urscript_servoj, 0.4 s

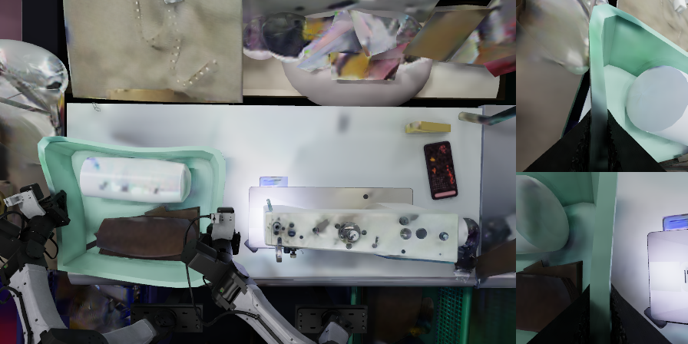R joints 55 107 75 -32 16 55, 289 89 81, 46 17 -87, -3 -98 -21, 18. L joints 48 110 73 -25 29 21, 361 511 77, 64 -4 -77, 24 -94 25, 17. Camera 462 -12 1098, -3 -1 -100, 1 -100 1
servoj([0.9579, 1.8652, 1.3018, -0.5669, 0.2812, 0.9660]) # right
rq_move(206) # right
servoj([0.8337, 1.9154, 1.2721, -0.4370, 0.5141, 0.3620]) # left
rq_move(210) # left

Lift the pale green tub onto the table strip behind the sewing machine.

servoj([0.9600, 1.8275, 1.3197, -0.5824, 0.3138, 0.9545]) # right
rq_move(255) # right
servoj([0.8343, 1.8639, 1.3077, -0.4999, 0.5157, 0.3523]) # left
rq_move(255) # left
